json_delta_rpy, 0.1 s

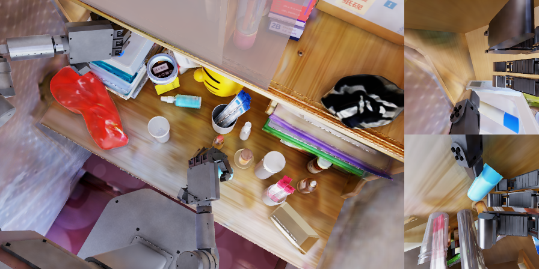R 410 -97 27, 38 -40 -83, -92 -19 -33, 25, tips -59 -74 130, -71 -119 138, -36 -112 119, -6 -90 64. L 573 357 277, 50 72 -49, 83 -56 3, 41, tips -57 84 127, -62 130 122, -40 156 128, -11 105 33. Camera 247 -128 1093, 23 12 -97, 47 -88 0

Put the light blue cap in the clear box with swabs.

{"right": {"position": {"x": -7.8, "y": -2.5, "z": 9.8}, "rotation": {"roll": 1.1, "pitch": -0.3, "yaw": -1.4}, "grip": 0.19}, "left": {"grip": 0.34}}
